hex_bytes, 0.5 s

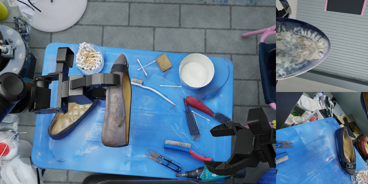R 174 905 7, -83 56 -1, 33 49 81, 94. L -31 823 162, 97 -23 6, -24 -96 14, 79. Camera 1089, 0 98 17, 100 0 0

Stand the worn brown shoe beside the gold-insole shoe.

A5A78F869865861AB300182686D83D6DD7DF7E4999
